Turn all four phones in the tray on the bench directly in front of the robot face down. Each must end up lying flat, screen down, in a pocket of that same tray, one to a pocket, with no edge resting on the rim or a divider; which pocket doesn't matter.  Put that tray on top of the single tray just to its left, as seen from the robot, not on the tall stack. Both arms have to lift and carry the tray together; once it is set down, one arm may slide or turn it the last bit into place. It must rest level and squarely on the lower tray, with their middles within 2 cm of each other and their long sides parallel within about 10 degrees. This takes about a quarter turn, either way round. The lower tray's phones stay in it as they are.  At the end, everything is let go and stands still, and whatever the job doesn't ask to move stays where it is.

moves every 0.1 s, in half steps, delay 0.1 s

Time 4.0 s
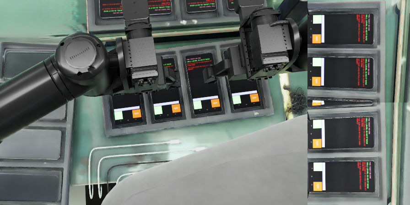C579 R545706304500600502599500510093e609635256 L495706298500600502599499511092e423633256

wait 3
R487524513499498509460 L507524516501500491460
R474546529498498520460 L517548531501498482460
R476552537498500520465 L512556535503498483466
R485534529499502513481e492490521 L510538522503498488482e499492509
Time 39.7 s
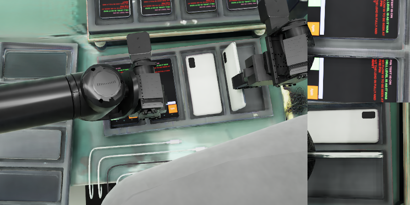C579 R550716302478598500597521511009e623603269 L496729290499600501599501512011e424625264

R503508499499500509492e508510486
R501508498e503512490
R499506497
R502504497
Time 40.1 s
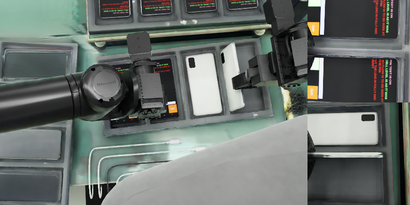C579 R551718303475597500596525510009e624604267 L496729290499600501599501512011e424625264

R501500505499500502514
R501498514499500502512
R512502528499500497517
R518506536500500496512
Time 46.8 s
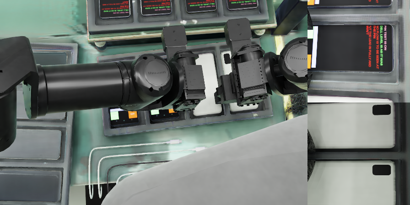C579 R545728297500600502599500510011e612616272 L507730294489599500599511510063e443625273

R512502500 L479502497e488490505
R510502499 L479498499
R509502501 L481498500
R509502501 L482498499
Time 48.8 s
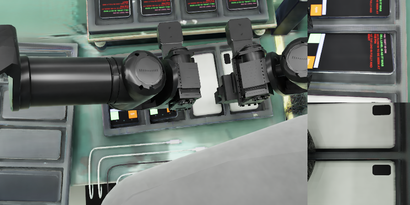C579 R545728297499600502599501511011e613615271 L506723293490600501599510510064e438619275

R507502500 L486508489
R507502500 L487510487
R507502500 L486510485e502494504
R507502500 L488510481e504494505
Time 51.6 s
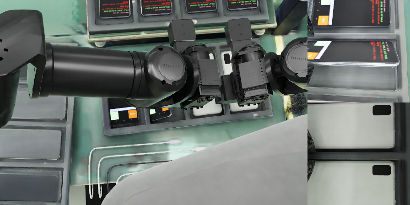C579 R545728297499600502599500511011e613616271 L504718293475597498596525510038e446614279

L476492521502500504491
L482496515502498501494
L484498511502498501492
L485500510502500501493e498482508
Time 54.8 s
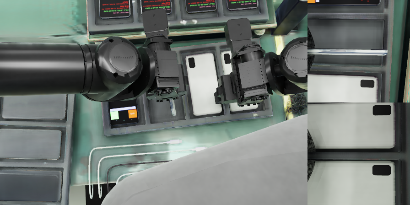C579 R545728297499600502599500511011e613616272 L511716298514599504598486511009e429611276

L517502494501502482493e477518480
L513504494500500488493e484518484
L509506493500500493493
L509504493
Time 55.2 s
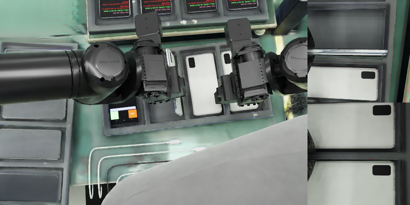C579 R545728297500600502599500511011e613616272 L513718298524597505596475511009e425613273

L507502492
L504500500498500499514
L503498511498500499513
L491500520497500501518
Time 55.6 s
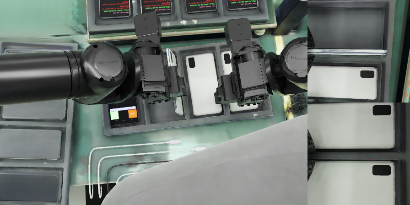C579 R545728297500600502599500511011e613616272 L512719299525597505596475511017e425613273

L485500526499502502512
L482508527499502506515
L484514519498500508511
L489520507499502509515
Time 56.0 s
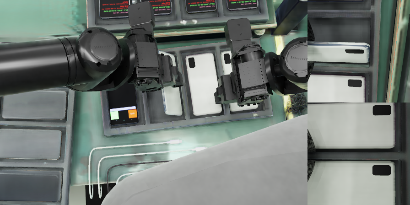C579 R545728297500600502599500511011e613616272 L508720305522597504597478511032e426612274

L491524499499502509510
L499526495498502508513
L501528491497502505509
L504526489498502503510e515522495
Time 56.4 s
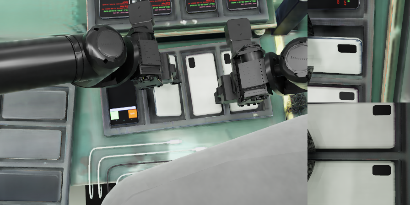C579 R545728297500600502599500511011e613616272 L505725307516599504598484511047e430614275

L504526489498502503507e516524493
L507514488
L503502490
L497492489
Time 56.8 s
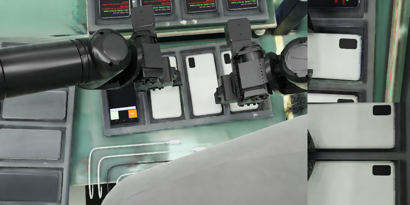C579 R545728297500600502599500511011e613616272 L505729306514599504598486511055e432616274

L492486490
L495474488
L499462486
L479474473498500508508
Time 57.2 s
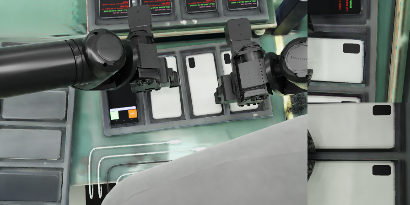C579 R545728297500600502599500511011e613616272 L503726305513599504599487511055e429615274

L457490463497500517507
L468500467497502512506
L469502466497502512500e488508488
L456500465497502517500e485510486
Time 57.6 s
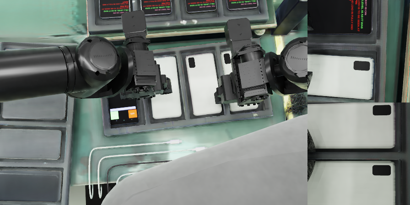C579 R545728297500600502599500511011e613616272 L494724300502600503599498511062e425614272

L472502465496500511500
L478500471497500510500
L475500471497502512500
L475502471497502510500
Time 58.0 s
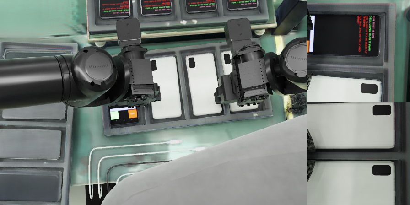C579 R545728297500600502599500511011e613616272 L487724295493600502599507512062e422615271

L482502475498502508500
L486500480499500506500
L497506485
L503512488
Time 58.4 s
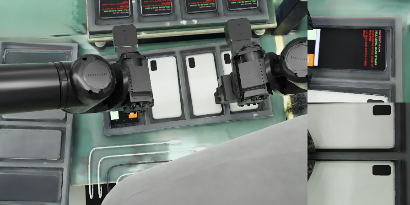C579 R545728297500600502599500511011e613616272 L483725292488599501599512512062e421615270

L505514491
L507510492
L508510491
L508512491
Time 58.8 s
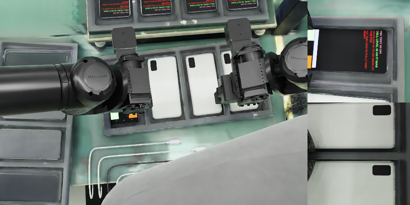C579 R545728297500600502599500511011e613616272 L482727292488599501599512512062e422616270

L508512491
L508506491
L508502491
L510500492
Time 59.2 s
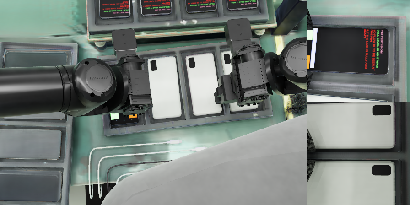C579 R545728297500600502599500511011e613616272 L482728292487599501598512512062e422616270

L510500492
L508500491
L507500492
L506500494
L505500496
L502500497
hold
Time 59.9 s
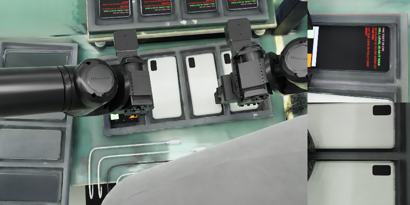C579 R545728297500600502599500511011e613616272 L483729291488599501599512511062e423617270

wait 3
L500504500
L500506500
L500508500
L497508501
L495506501
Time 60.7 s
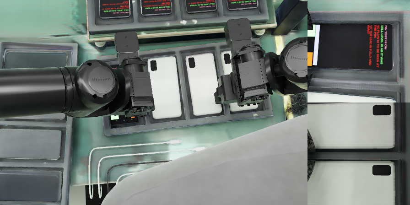C579 R545728297500600502599500511011e613616272 L483729291488599500599512511062e423617270

L492506502
L490506501
L490508501
L493508500
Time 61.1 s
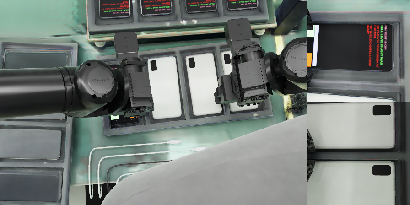C579 R545728297500600502599500511011e612616272 L483730291488599501599512511062e423617270

L496508502
R501502498 L490506501
R505502499 L486504501
R507502500 L482502499
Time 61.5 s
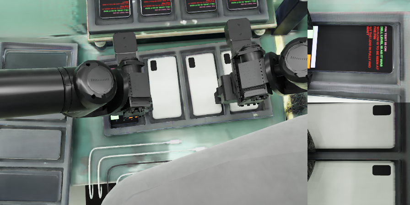C579 R545728297499600502599500511011e613616272 L482731291489599501599511511063e423617269

R509502501 L479500499
R507502500 L480498498
R507502500 L482498499
R507502500 L482496499
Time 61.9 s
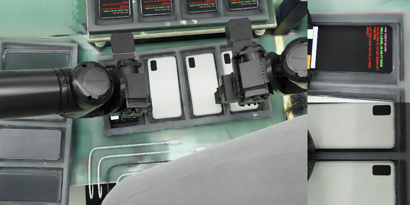C579 R545728297499600502599501511011e613615271 L482730291490600501599510511064e421617269

R507502500 L481494500
R507502500 L481494500
R507502500 L481494500
R507502500 L481492500
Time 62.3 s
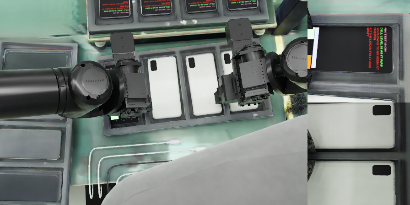C579 R545728297499600502599501511011e613615271 L482729291490600501599510510064e421616269

R507502500 L481490500
R507502500 L479490499
R507502500 L479490499
R507502500 L478490501
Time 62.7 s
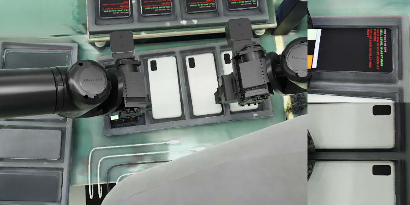C579 R545728297499600502599501511011e613615271 L482727291490600501599509510064e420615269

R507502500 L478490501
R507502500 L478490501
R507502500 L480492502
R507502500 L480494502
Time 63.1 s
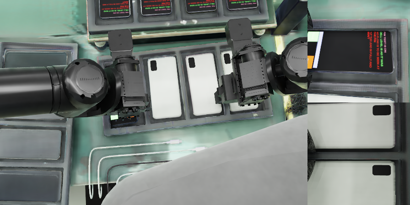C579 R545728297499600502599501511011e613615271 L482725290490600501599510510064e419614269

R507502500 L480494502
R507502500 L479498499
R507502500 L481502496
R507502500 L483504493
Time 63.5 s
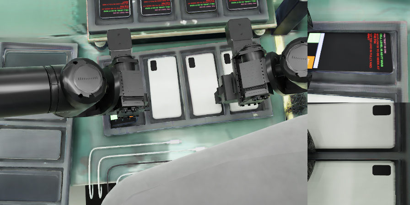C579 R545728297499600502599501511011e613615271 L481724290490600501599510510064e418614269

R507502500 L483506490
R507502500 L485508486
R507502500 L486508485
R507502500 L487508483
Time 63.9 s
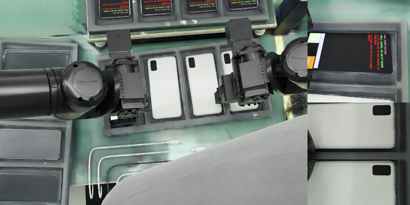C579 R545728297499600502599501511011e613615271 L481724290490600502599509511064e418614268

R507502500 L489508484
R505502499 L489510484
R505502499 L490510482
R505502499 L490510482
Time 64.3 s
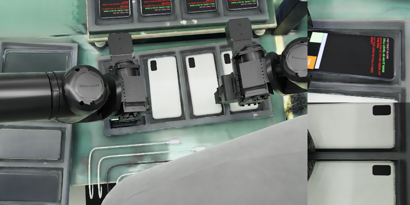C579 R545728297499600502599501511011e613615271 L482724288490600502599509511064e418615268

R504502500 L490510482
R504502500 L489512484
R504502500 L490512482
R505502499 L489512484
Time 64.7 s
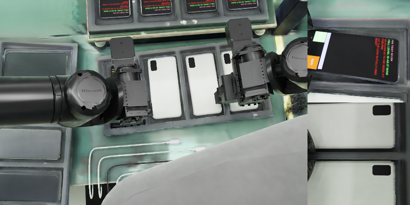C579 R545728297499600502599501511011e613615271 L482725287490599502599510511064e418615268

R505502499 L489512484
R504502500 L489514484
R504502500 L489514484
R505502499 L487514487
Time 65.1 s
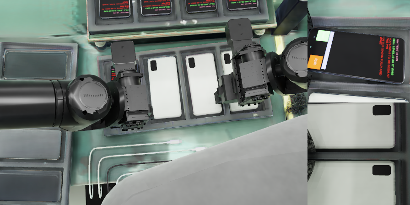C579 R545728297499600502599501511011e613615271 L483727285490599502599510511065e418616267

R505502499 L486512492
R504502500 L487508502
R504502500 L488502509
R505502499 L486492515498500508492
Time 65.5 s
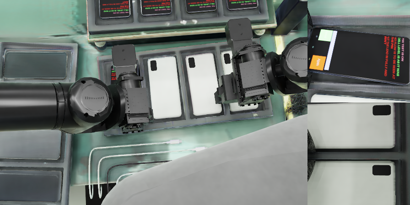C579 R545728297499600502599501511011e613615271 L483728284490599501599510510064e419617267

R504502500 L485484521500500512492
R503502499 L485474529501500514487
L482470531502498517490
R501502498 L480468534502498517485
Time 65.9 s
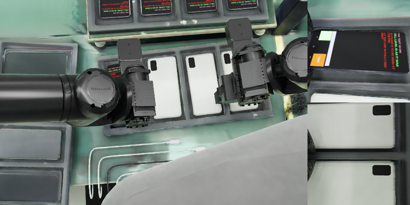C579 R545728297499600502599501511011e613615271 L483723286482598499598518509054e422615270

L477472531501498514488e516472524
R501502498 L472476535503498511483e508466521
R498502499 L470478531504498509488
L474486524501498505487
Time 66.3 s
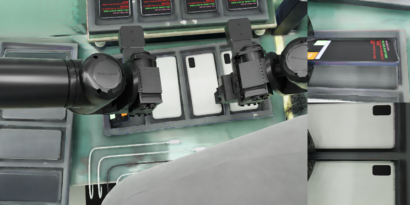C579 R545728297499600502599501511011e613615271 L480719290476597499597524509040e424611273

L477492519501498503491
R498502499 L481496517502498501494
L485496514502498501492e501476510
L486498512502500501493e504472514
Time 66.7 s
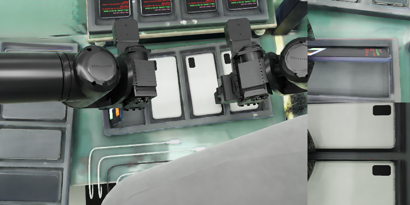C579 R545728297500600502599500511011e612616272 L476718292475597498596525510028e423609274

L485496514503500502495
L490498508
L498500508500500500477
L502500508500500500477
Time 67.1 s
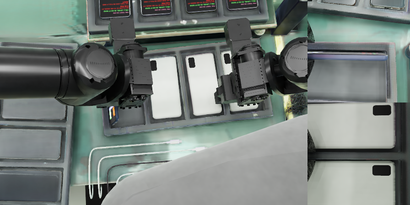C579 R545728297500600502599500511011e612616272 L475718293475597499596525510019e424606275

L504500509502498501486e514488511
L499500509502498504493e516486512
L498500508501500503493
L498498508502500501493
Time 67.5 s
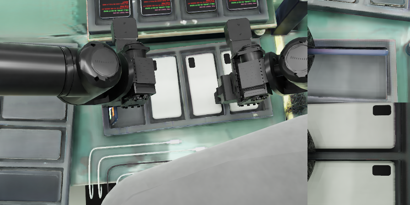C579 R545728297500600502599500511011e612616272 L476718293475597498596526510009e425605277

L498498508
L498498508
L498498508
L498498508
L498498508
L499498506
L498500503
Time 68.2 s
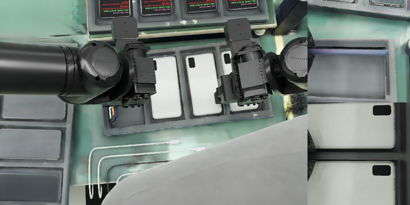C579 R545728297500600502599500511011e612616272 L476718294474597499596526510009e426605277

hold
hold
L506494497500500493493
L510488494500500484493
L525486496503500472493
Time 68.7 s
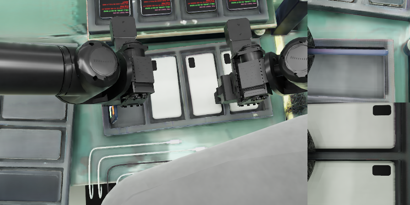C579 R545728297500600502599500511011e612616272 L476718294477597499597523510009e424604276

L537486501504500465493
L538490502503500463493
L537496503503500463493
L532500500503500467493
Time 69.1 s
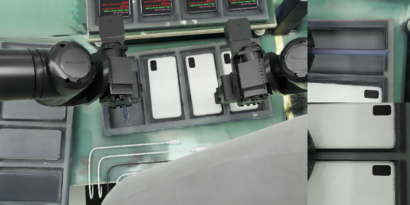C579 R545728297500600502599500511011e612616272 L484716295506600503599494510009e414602271

L529502498501500470493
L520502498500500477493
L510506499501498482493e479516476
L505508499502498489493e485516482
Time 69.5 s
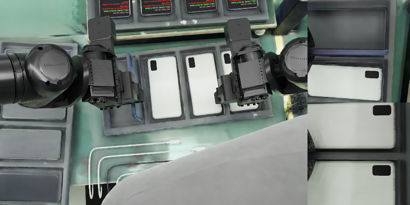C579 R545728297500600502599500511011e612616272 L489716295523597505597477510009e410603267

L503510495
L505506496
L504504498
L504502505499502497514
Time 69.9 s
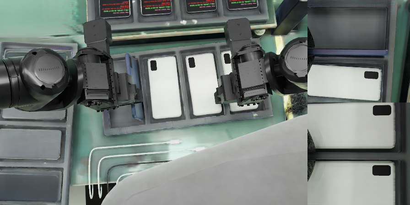C579 R545728297500600502599500511011e612616272 L489718295524597505596475511009e409605266

L501498514499502497513
L489500523499500502518
L479504532501500503512
L478512529500500504515
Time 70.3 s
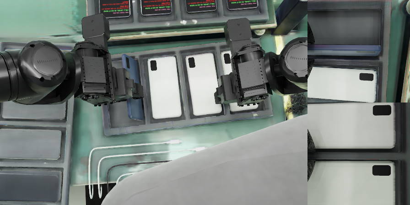C579 R545728297500600502599500511011e612616272 L487718298524597504596475510023e409604266

L478516522498500508511
L485522510498500511515
L488528505499500509510
L495530497499500506513
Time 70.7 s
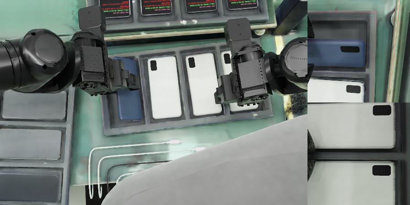C579 R545728297500600502599500511011e612616272 L482722303518598504598481510040e412605268

L495532492497500505508
L500530493498502503510e513526498
L500528493498502503507e511526497
R498500499500500500514 L501516491499500502505
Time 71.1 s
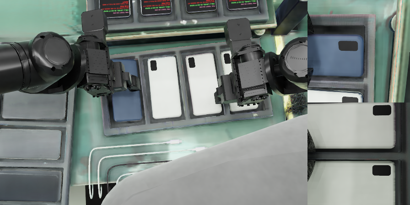C579 R545728297500600502599500511011e612616272 L480728303514599504598486510052e415608269

R498496499500500500507 L501504494
R498484499500500500515 L495494492
R493468500499500502510 L488488493
R475474499516500505500 L491474492
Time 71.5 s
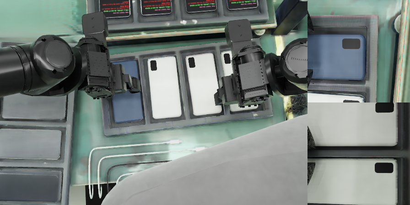C579 R547727296501600502599499511022e613616271 L480728302514599504598486510055e414609268

R457484498534500506500 L497464489
R453494477528498507500 L531476507503500502469
R460498474522498506500 L559492526509498505469
R469496486523500504500 L573498527509500505477
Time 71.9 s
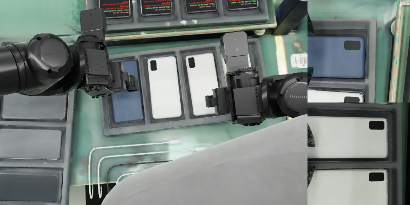C579 R541725297499597525600498510027e615619267 L483723305510599508599489511032e415608269

R465498481522498506500 L568504522507502504492
R460498481522498506500 L566506525509500505500e554534515
R464498483520498505500e488540472 L565504524508500507500e554536511
R464498483522498506500e488542470 L571504521509500505500
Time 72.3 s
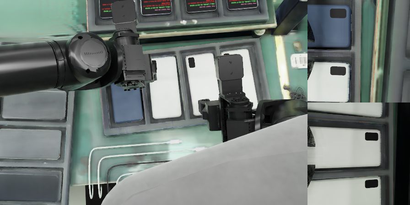C579 R535725295497591541599498511027e614625262 L495724311505599513599493510025e426612274

R464496486525500505500 L572502528510500506500
R464498483522500506500 L567504524509500505500
R465500484522500506500 L561504522509500505500
R468500488523500504500 L552504519506500506500
